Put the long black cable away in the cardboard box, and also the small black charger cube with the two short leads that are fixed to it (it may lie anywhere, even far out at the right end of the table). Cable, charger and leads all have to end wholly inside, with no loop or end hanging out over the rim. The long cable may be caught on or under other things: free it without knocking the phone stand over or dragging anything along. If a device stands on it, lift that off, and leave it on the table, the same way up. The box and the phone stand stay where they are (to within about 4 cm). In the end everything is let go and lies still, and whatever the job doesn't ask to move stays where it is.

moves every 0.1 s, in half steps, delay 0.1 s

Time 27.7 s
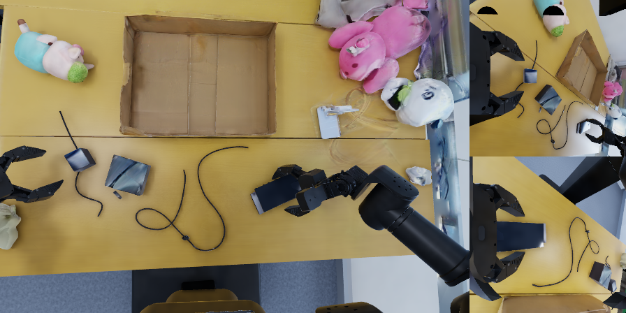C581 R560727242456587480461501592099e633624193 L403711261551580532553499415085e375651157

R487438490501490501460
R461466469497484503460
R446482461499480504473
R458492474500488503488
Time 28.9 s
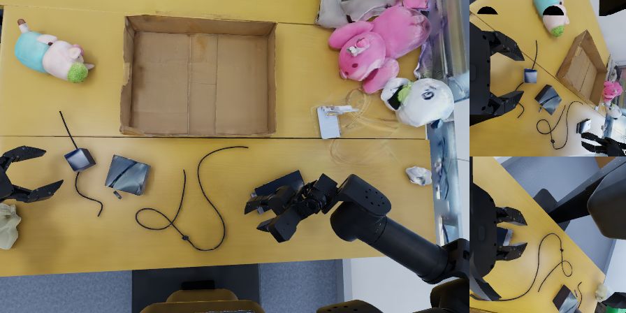C581 R539715224461585465435501576051e631634194 L403711261551580532553499415085e375651157

R461500471499488504500e481556496
R464500474499490504500e480552495
R464502474500490503500
R458500469499488504500
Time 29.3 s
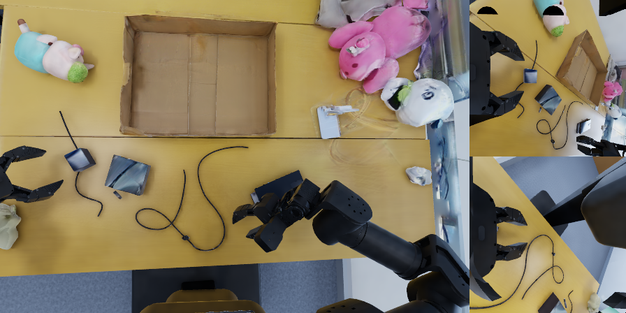C581 R530716218463584461428501569051e627646194 L403711261551580532553499415085e375651157

R475498482497492503500
R480498486499494501500
R481500488500494500500
R478498485500494503500
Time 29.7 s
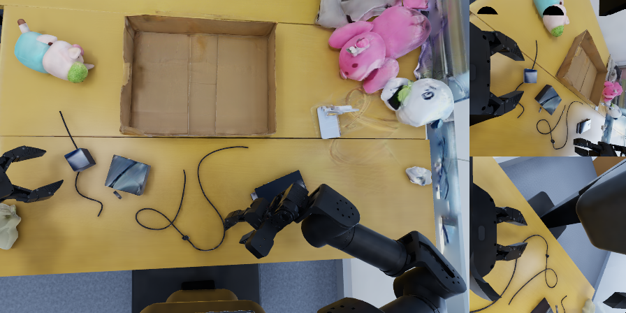C581 R525717213465583457424501564051e623653195 L403711261551580532553499415085e375651157

R481498488500494503500
R486500489
R487498490499496501500
R488498489499496501500
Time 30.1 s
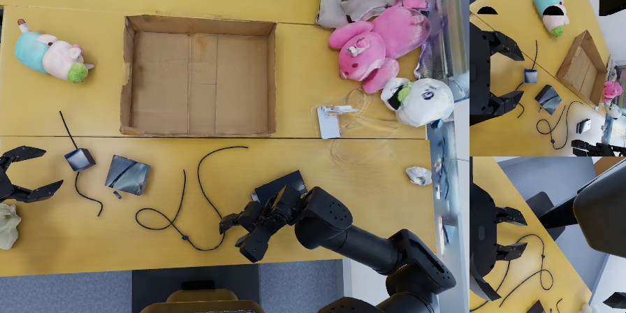C581 R521717210466583456421500562051e621657195 L403711261551580532553499415085e375651157

R487500490500496500500e495502514
R491500495e498498514
R496496499
hold
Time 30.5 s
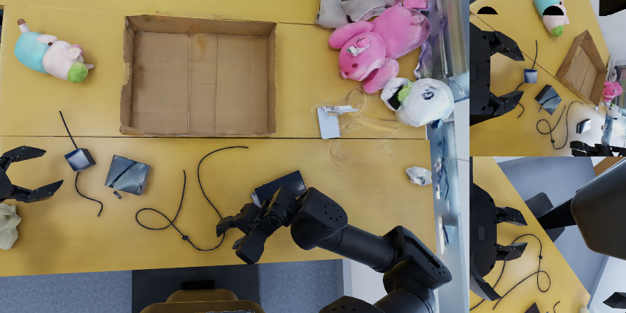C581 R520717209467583455420501560051e620658197 L403711261551580532553499415085e375651157

hold
hold
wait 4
R494518492503494500489
R490530485503492500489
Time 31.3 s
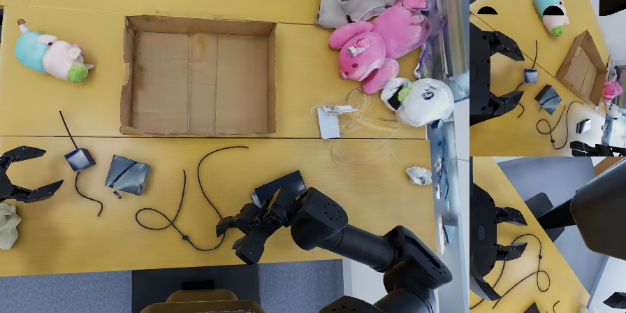C581 R520718209467583455420500560050e620658197 L403711261551580532553499415085e375651157

R485532481501492499492
R491520489
R493516490501496499500
R496518493501496499500
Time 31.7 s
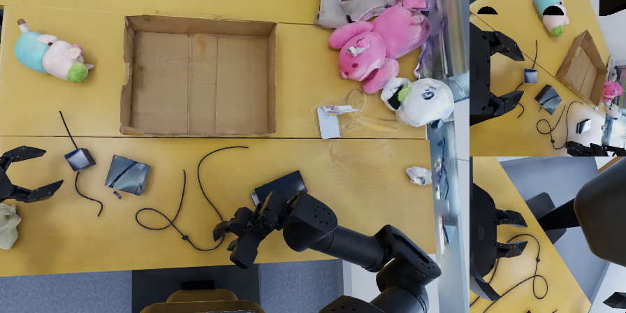C581 R517722206469584455417500556041e618661197 L403711261551580532553499415085e375651157

R495516490501496499500e495502509
R496514493e498500511
R498514496501496499500
R497514494
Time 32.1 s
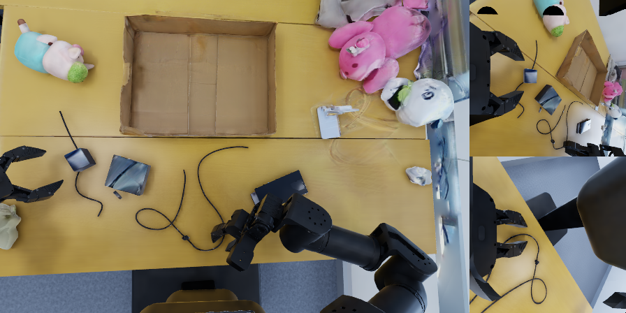C581 R516725205471585456416500555041e617662198 L403711261551580532553499415085e375651157

R496514496501496499500
R496510496
R497506497500498500460
R500502500500498500460
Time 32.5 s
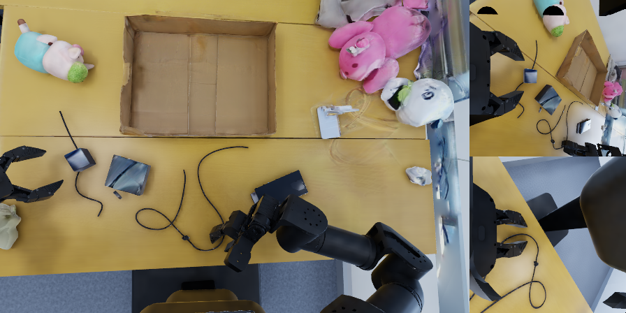C581 R516727204472585455415500553041e616663199 L403711261551580532553499415085e375651157

R500502503500500500468
R503500503501500499487
hold
hold
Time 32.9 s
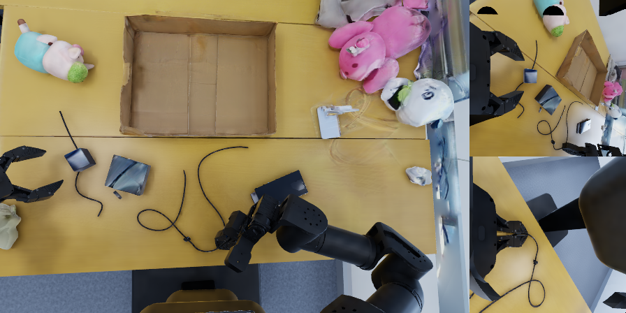C581 R516727203473585455415500552004e616663199 L403711261551580532553499415085e375651157

hold
hold
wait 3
R500456508496506504498
R499410516492512509498
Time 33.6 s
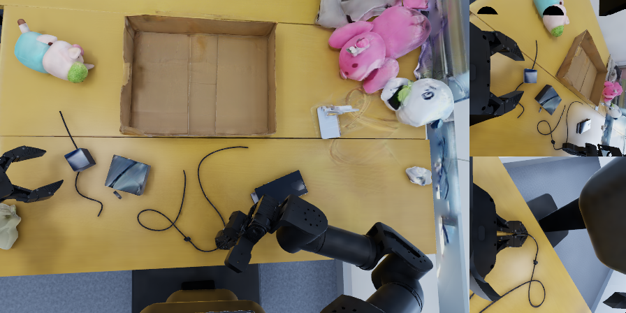C581 R516725203472585455415501553004e616662199 L403711261551580532553499415085e375651157

R499390524492512509498
R499390524493512507498
R497390527493514510498
R498390528493514510498
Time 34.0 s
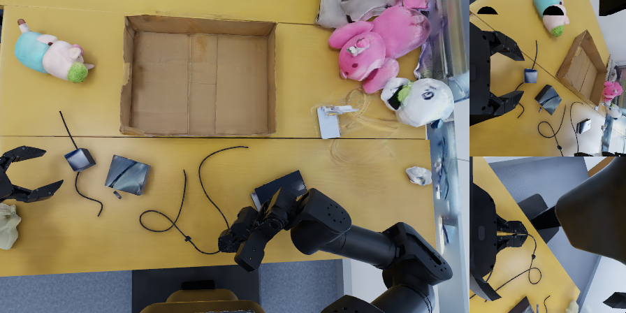C581 R516704206463579451420500560004e620656201 L403711261551580532553499415085e375651157

R497392533493516510498
R495390534492516512498
R495392537493518513498e516460512
R494392541495520514498e514460511
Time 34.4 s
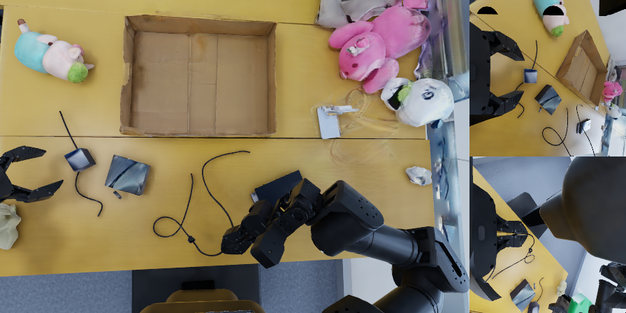C581 R515682211452571449427500568004e623650203 L403711261551580532553499415085e375651157

R496394543492520514498
R494394544491520516498
R493392548491522516498
R493390545493522516498
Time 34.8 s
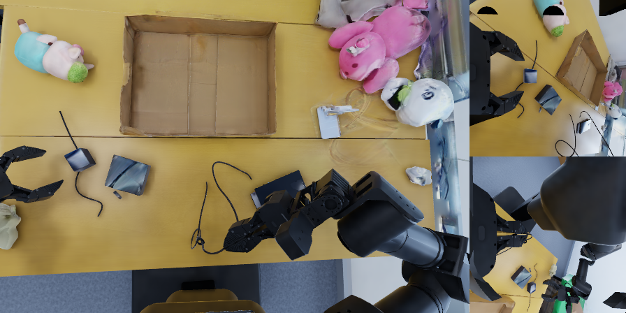C581 R514661218439562451437499578004e625645205 L403711261551580532553499415085e375651157

R493390545493522516498
R493390545492522517498
R493388543492520517498
R493388543492520517498
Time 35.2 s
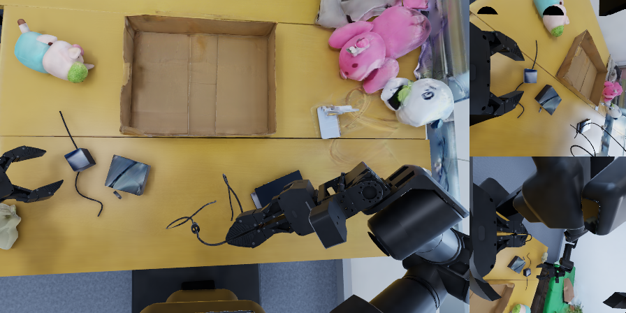C581 R513639226426551457450500586004e624642210 L403711261551580532553499415085e375651157

R497430527496512510498e485500530
R500474511502504504498e489506514
R499494501
hold
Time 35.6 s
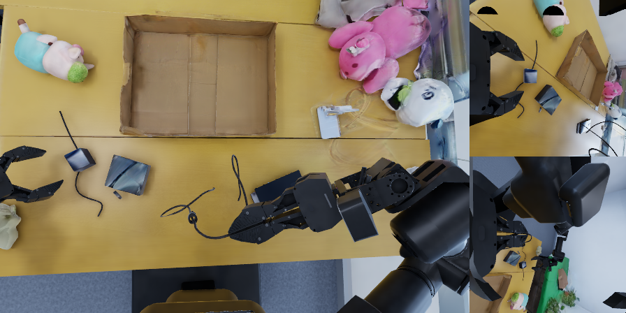C581 R512628230420546461456500590004e622641214 L403711261551580532553499415085e375651157

hold
hold
hold
hold
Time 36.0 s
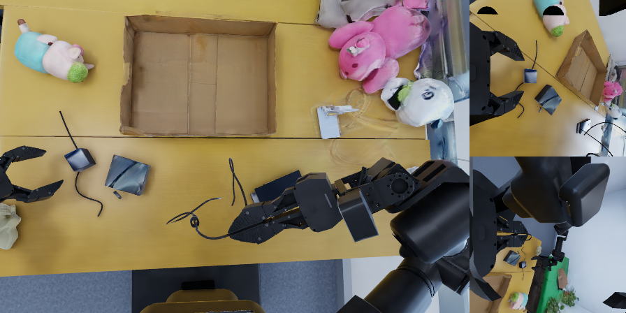C581 R512628230420546461456499590004e621642214 L403711261551580532553499415085e375651157

hold
hold
hold
hold
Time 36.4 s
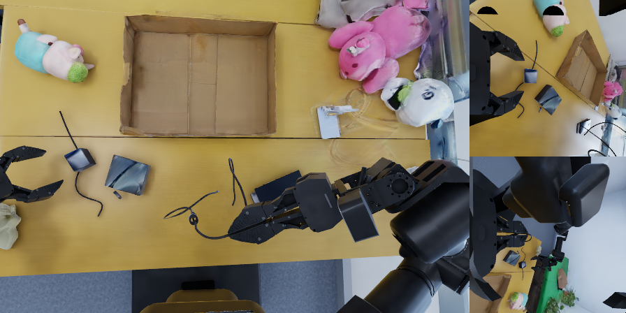C581 R512628230420546461456499590004e621642214 L403711261551580532553499415085e375651157

hold
hold
hold
hold
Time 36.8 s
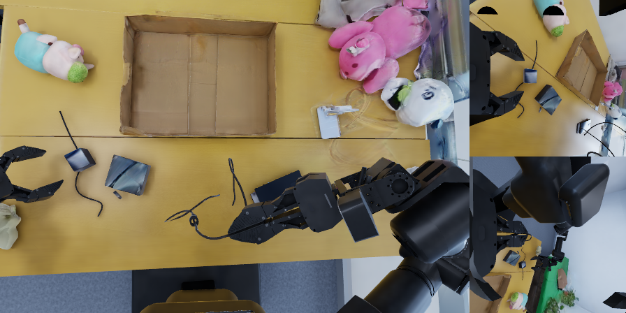C581 R512628230420546461456499590004e621642214 L403711261551580532553499415085e375651157

hold
hold
hold
hold
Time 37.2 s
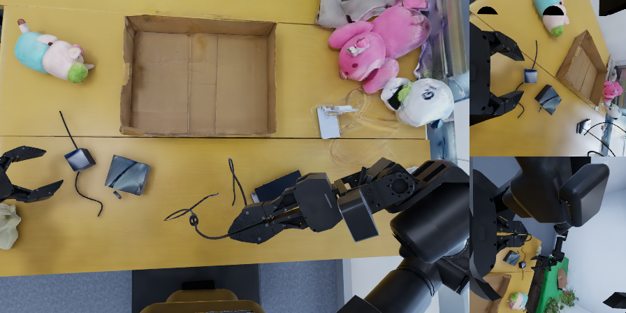C581 R512628230420546461456499590004e621642214 L403711261551580532553499415085e375651157

hold
hold
hold
hold
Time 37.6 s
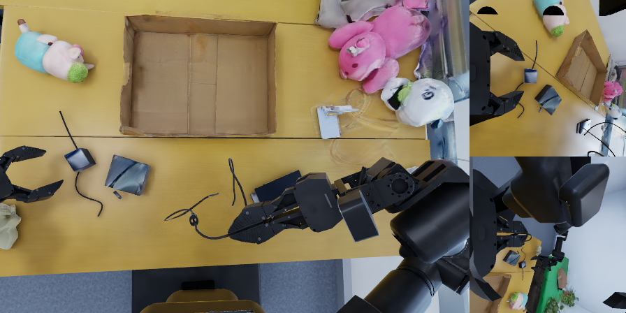C581 R512628230420546461456499590004e621642214 L403711261551580532553499415085e375651157

hold
hold
hold
R497492527501506501498
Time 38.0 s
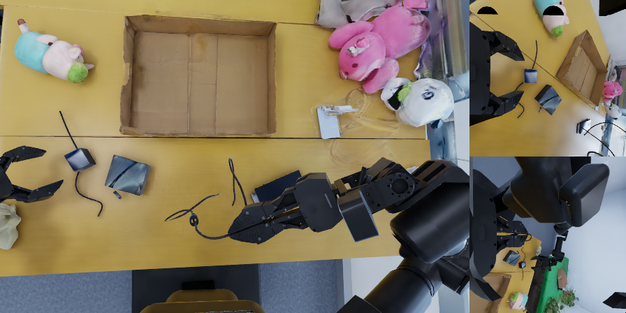C581 R512628230420546461456499590004e621642215 L403711261551580532553499415085e375651157

R493484554504514504498
R491480568504516504498
R492480567504516504498
R491480568506516503498
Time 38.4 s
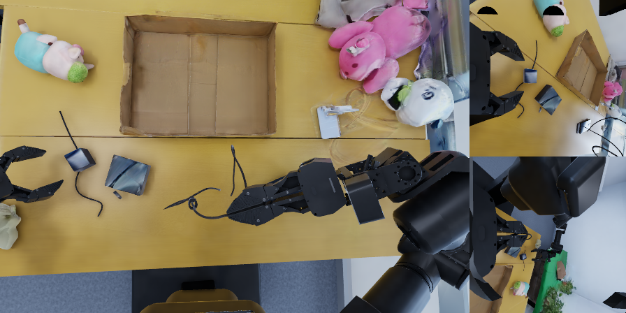C581 R511624241416544470464495593004e620641217 L403711261551580532553499415085e375651157

R492480567506516503498
R492480567504516504498
R492482564504514504498
R492486564506514503498
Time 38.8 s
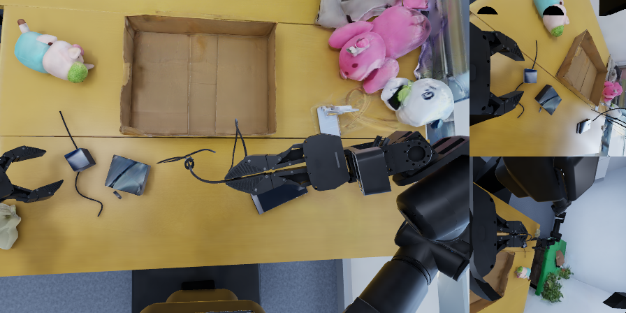C581 R509620255412543481475491596004e617640222 L403711261551580532553499415085e375651157

R492488564504514501498
R491490565503514503498e475504529
R489492567501514501498e473506529
R488494565501514501498
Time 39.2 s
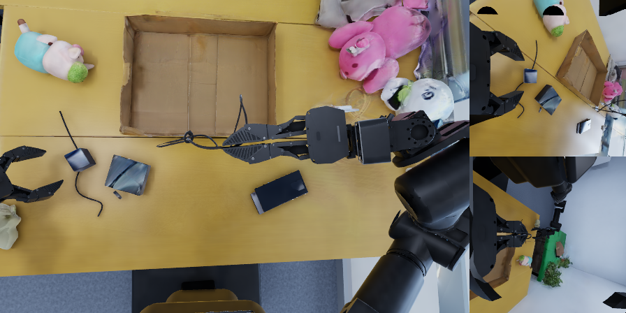C581 R508618267410542491484487598004e614640226 L403711261551580532553499415085e375651157

R489496567501514501498
R491500568500514500498
R489502570500514500498
R489504570501514499498
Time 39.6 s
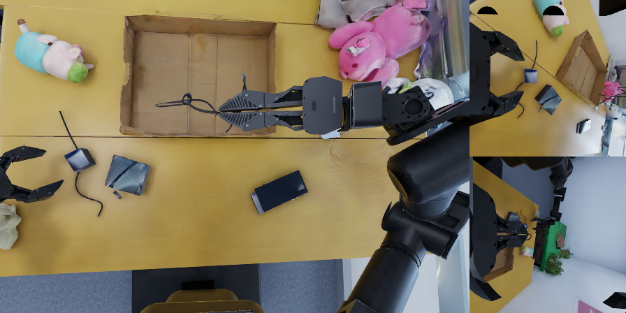C581 R506617282409541502496486599004e609640232 L403711261551580532553499415085e375651157

R488506571499514499498
R488508571499514499498
R487510570499512499498
R488512568499512499498
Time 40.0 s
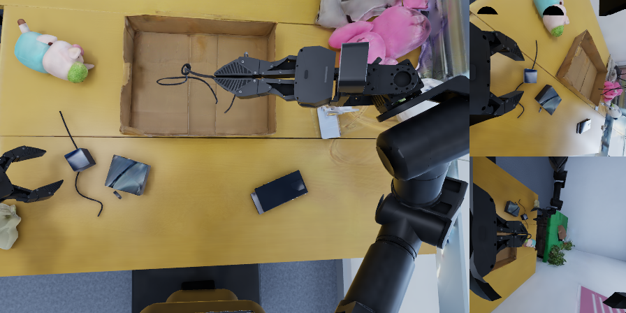C581 R504619297410542511505486599004e604638236 L403711261551580532553499415085e375651157

R488510568499512499498
R486512567499512499498e465498525
R486512564500512497498e464500524
R486518556497510497498
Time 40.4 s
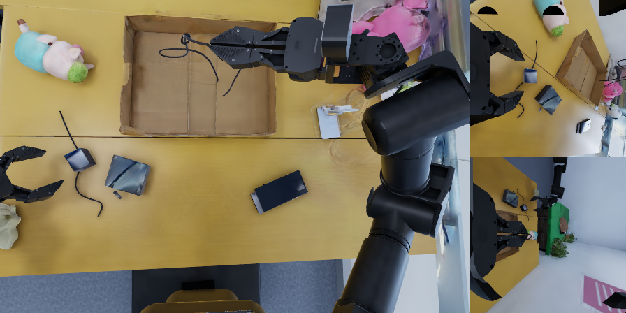C581 R502621311412543519514486598004e599638241 L403711261551580532553499415085e375651157

R487522551497510497498
R487528548498510496498
R487532543498508496498
R488538536498506496498
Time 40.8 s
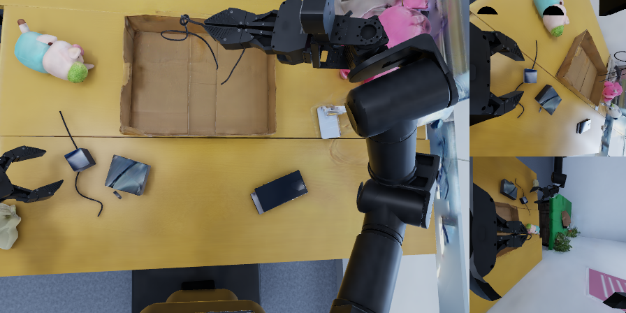C581 R500625321414545524520487597004e594637244 L403711261551580532553499415085e375651157

R488542533497506494498
R488548524498504493498
R486552520498502493498
R488560513498502493498
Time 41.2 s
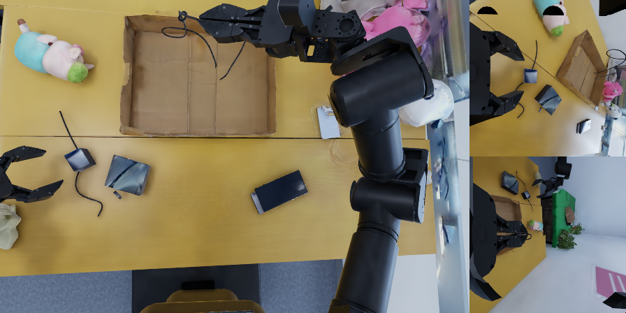C581 R497634328417549527524487596004e590639245 L403711261551580532553499415085e375651157

R487566507497502492497
R486570500497500492498
R486572498497500492498
R489576495495500490498
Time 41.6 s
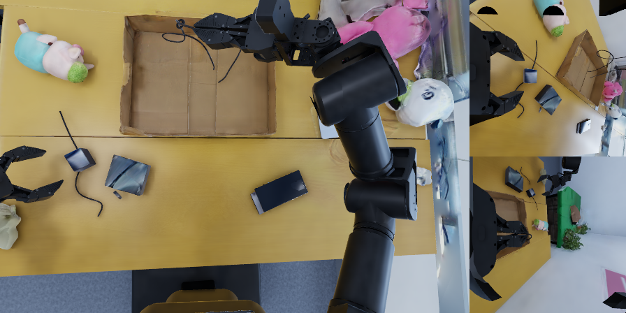C581 R495646330420553527524487596004e589642245 L403711261551580532553499415085e375651157

R487576493495498490498
R486572492497498492498e487530493
R486574489497498492498e486532492
R483572484495498490498
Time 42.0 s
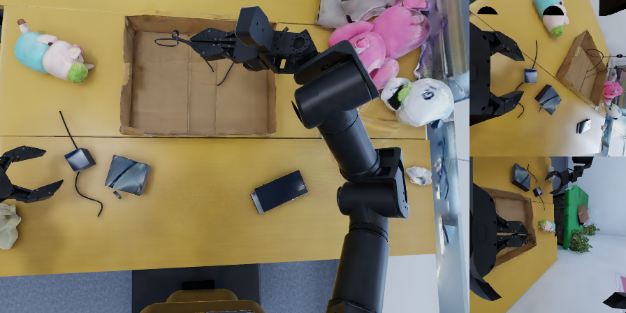C581 R493661329423559526523487597004e587646244 L403711261551580532553499415085e375651157

R484570482495498490498
R482570481495496490498
R484572479495496490498
R482570478497496489498
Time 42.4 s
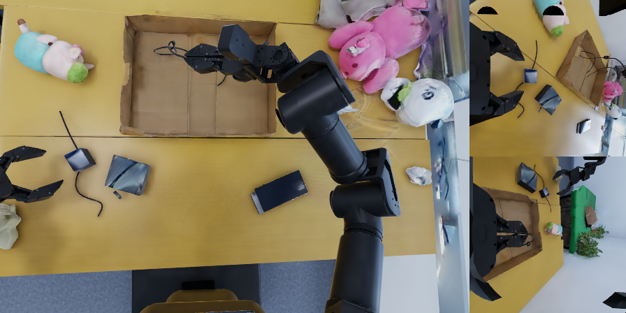C581 R489674326427564523520488597004e585650243 L403711261551580532553499415085e375651157

R482570478497498489498
R481568474495496490498
R482568472494496489498
R484568471494496489498
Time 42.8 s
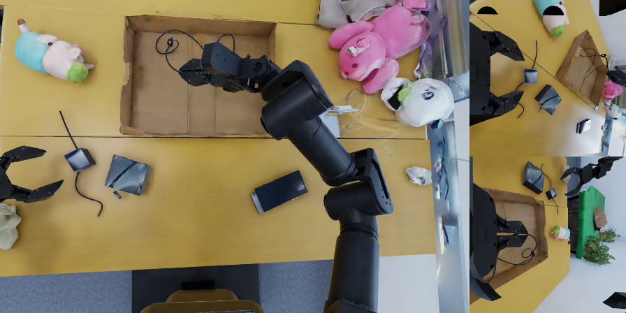C581 R486687321431570519517489598004e583653242 L403711261551580532553499415085e375651157

R481568468495496487498
R482568467494496486498
R481566465493496487498
R482566467494496489498e474520495
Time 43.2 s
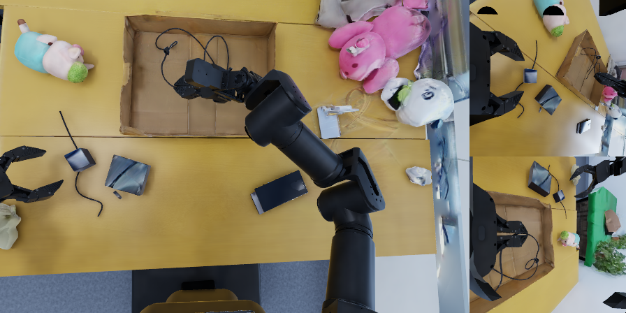C581 R482698316436575515513491599004e580655242 L403711261551580532553499415085e375651157

R482568467494496489498e473522494
R481564465494496489498
R485552472494496489498
R489540479497496492498
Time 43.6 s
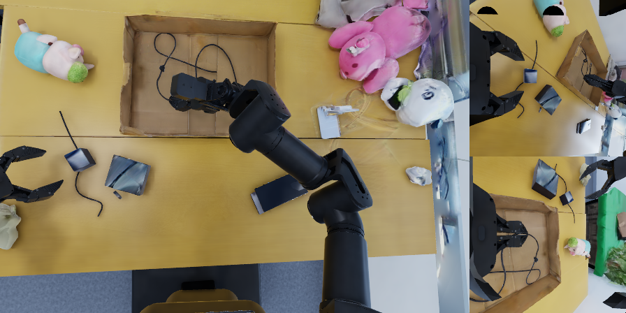C581 R479710310442580511510494599004e575658241 L403711261551580532553499415085e375651157

R497524489
R497520492498500496498
R495522490
R494522489498498496498
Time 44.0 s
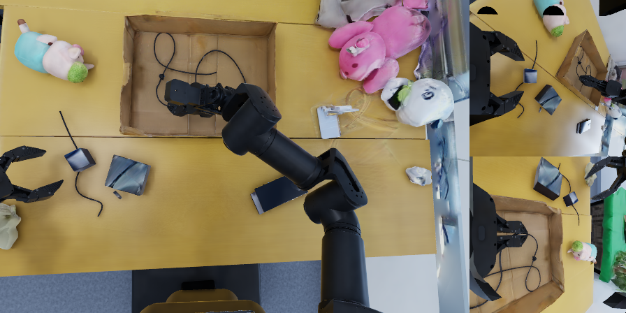C581 R477716307445583509508495600004e573659241 L403711261551580532553499415085e375651157

R498520490
R497514492497498497498
R496512493
R496514493498500496498
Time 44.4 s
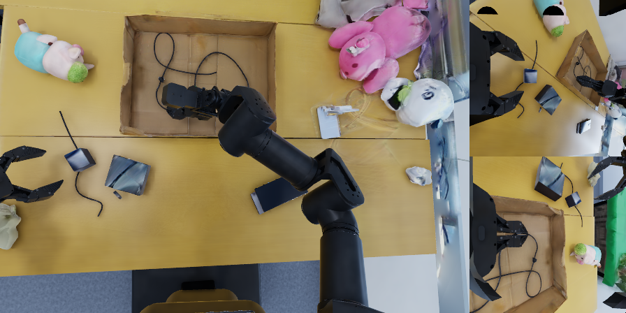C581 R476720305446584507507496600004e571660241 L403711261551580532553499415085e375651157

R497514494
R500510494
R501506499
R501504499
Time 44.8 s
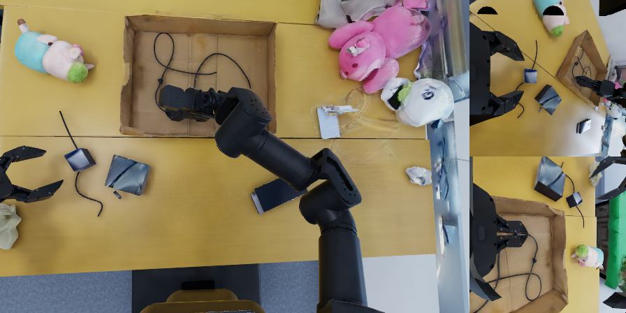C581 R475721304447585506507496600004e570660241 L403711261551580532553499415085e375651157

hold
hold
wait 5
R500500500500498500530
R500500500500498500530
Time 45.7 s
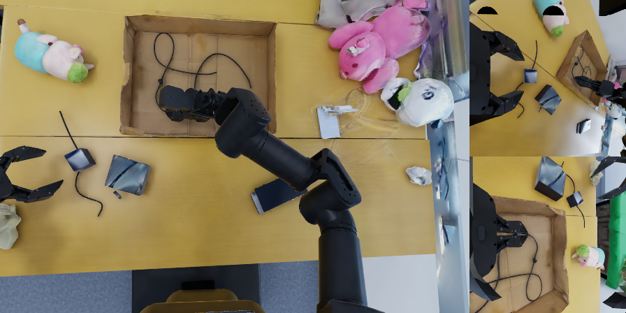C581 R475722304448585506507496600005e570660241 L403710261551580532553499415085e375651157

R500500500500500500524
R501498501500500500510
hold
hold
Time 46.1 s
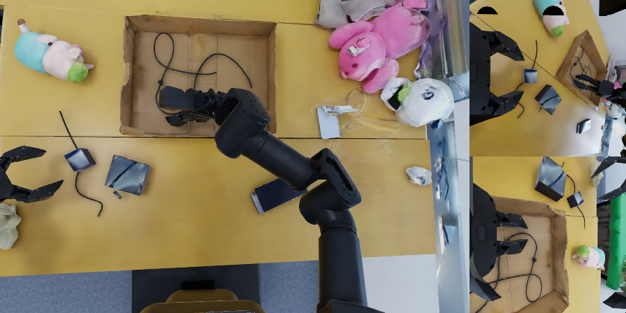C581 R475722304448585506506497600031e570660241 L403711261551580532553499415085e375651157

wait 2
R516456501499502504500
R531412499497506509500
R538394506500508511500
R535404500500506511500
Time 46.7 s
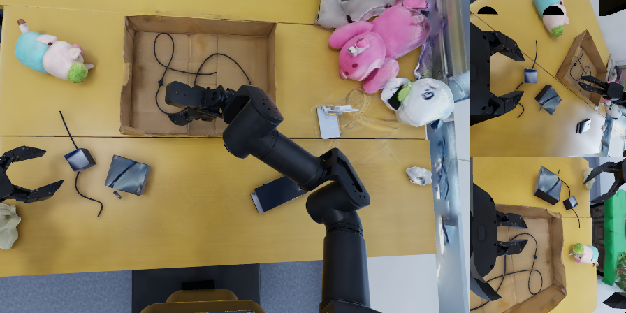C581 R479711304445583506509498600032e575658241 L403711261551580532553499415085e375651157

R541426495500506508500
R545438493500508508500
R556454487499508507500
R563466483500510506500
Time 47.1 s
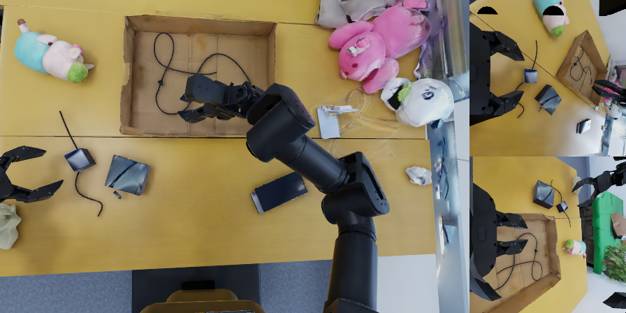C581 R488697302440580509513499599032e584656239 L403711261551580532553499415085e375651157

R569482480500510506500
R569492477502510507500
R548500484500508503500
R545500482500506503500
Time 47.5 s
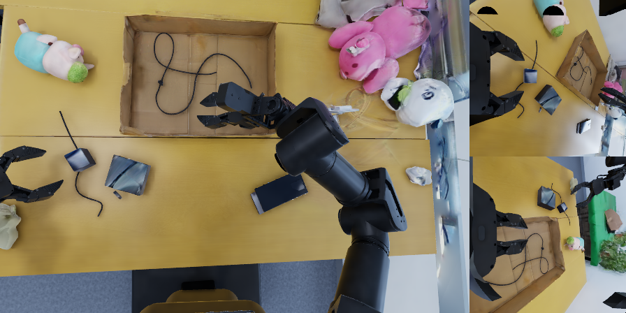C581 R500693299438577513520499598032e595658232 L403711261551580532553499415085e375651157

R554498477502508504500
R570502478502512504500
R567502475502510504500
R569502477502510504500
